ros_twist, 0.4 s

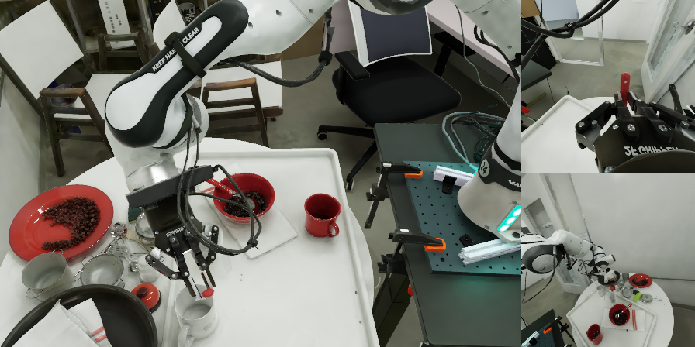R 569 250 276, -48 74 -47, 84 54 0, 15. Camera 461 573 875, 3 -70 -71, -100 -5 0

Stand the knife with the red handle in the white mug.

twist: {linear: {x: 0.013, y: -0.016, z: -0.128}, angular: {x: 0.00, y: -0.01, z: 0.00}}
gripper: {position: 0.000}
